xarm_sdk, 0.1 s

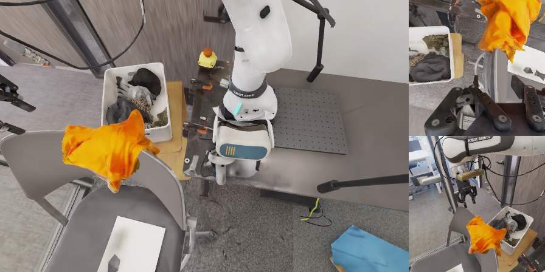R 502 350 558, -41 0 -91, -25 96 11, 59. Camera 72 482 935, 7 -39 -92, -99 -17 0
arm.set_servo_cartesian([502.2, 350.4, 558.0, 172.9, -23.3, -162.7])
arm.set_gripper_position(572)

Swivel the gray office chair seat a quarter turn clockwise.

arm.set_servo_cartesian([510.2, 358.6, 562.0, 173.9, -23.9, -163.6])
arm.set_gripper_position(578)
